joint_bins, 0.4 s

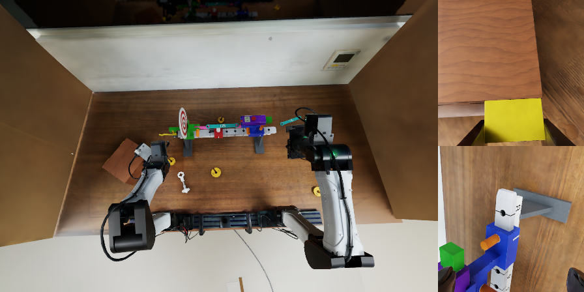R joints 0 69 80 -69 0 86, 290 -249 292, 54 0 -84, -84 -10 -53, 69. L joints 3 81 34 -10 -33 -41, 301 356 79, 42 57 -71, 82 -58 2, 33. Camera 40 22 909, 35 0 -94, -3 -100 -1

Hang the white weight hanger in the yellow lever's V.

128 128 128 128 128 128 191 129 128 129 126 128 127 159
